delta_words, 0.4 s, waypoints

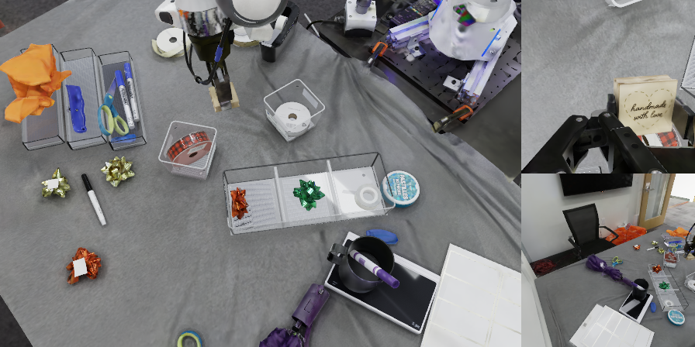R -74 727 541, 10 98 -18, 25 -20 -95, 54. Camera 863, 0 89 45, 100 0 0

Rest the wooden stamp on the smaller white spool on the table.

R left 87 up 5 away 153 ccw 8 close 40
